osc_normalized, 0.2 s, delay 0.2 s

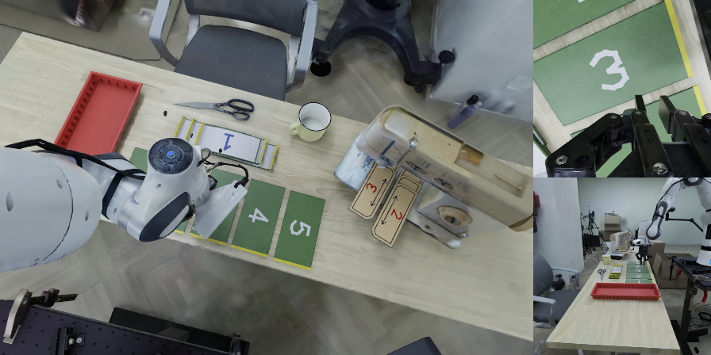R 479 -86 82, 0 0 -100, -90 44 -1, 22. Camera 302 -248 910, 34 1 -94, 21 -98 6

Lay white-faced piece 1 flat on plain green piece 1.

[0.161, 0.067, 0.115, 0.000, -0.002, -0.218, 0.51]
